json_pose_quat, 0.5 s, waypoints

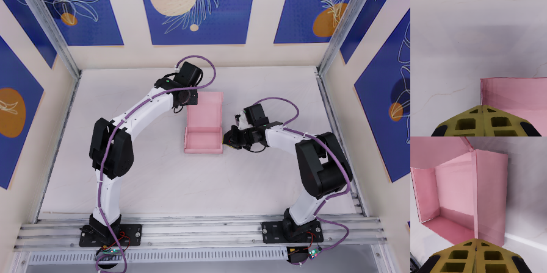R 327 -92 55, 23 64 -73, -5 -74 -67, 0. L 475 57 155, 61 -1 -79, -3 -100 -1, 0. Camera -179 -11 955, 51 -1 -86, -2 -100 0
{"right": {"position": [0.327, -0.092, 0.055], "rotation": [0.354, -0.928, 0.064, -0.100], "gripper": 0.000}, "left": {"position": [0.475, 0.057, 0.155], "rotation": [0.002, 0.947, -0.017, 0.321], "gripper": 0.000}}

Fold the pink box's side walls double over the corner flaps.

{"right": {"position": [0.318, -0.084, 0.044], "rotation": [0.377, -0.921, 0.051, -0.083]}, "left": {"position": [0.474, 0.059, 0.156]}}
